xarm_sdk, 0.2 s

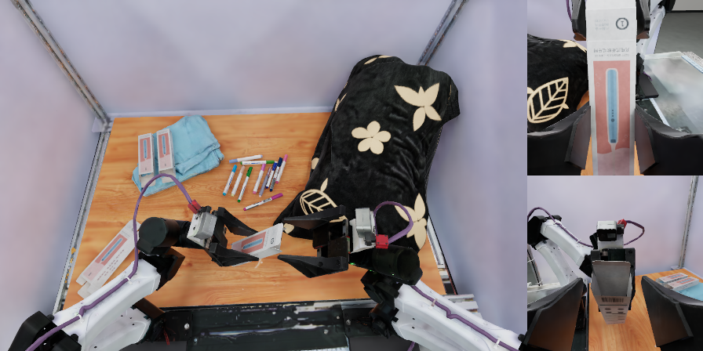R 136 -35 349, 14 88 45, 99 -14 -3, 68. L 143 29 271, -16 -98 14, -99 16 3, 48. Camera -34 21 902, 49 -2 -87, -2 -100 1
right.set_servo_cartesian([136.3, -35.0, 348.9, -4.2, -63.3, -94.5])
right.set_gripper_position(659)
left.set_servo_cartesian([142.5, 29.5, 271.3, 11.9, -82.0, 69.0])
left.set_gripper_position(460)

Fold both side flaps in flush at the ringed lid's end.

right.set_servo_cartesian([135.2, -35.1, 346.9, -3.9, -63.5, -94.7])
right.set_gripper_position(658)
left.set_servo_cartesian([142.4, 29.5, 271.3, 12.3, -82.0, 68.5])
left.set_gripper_position(358)
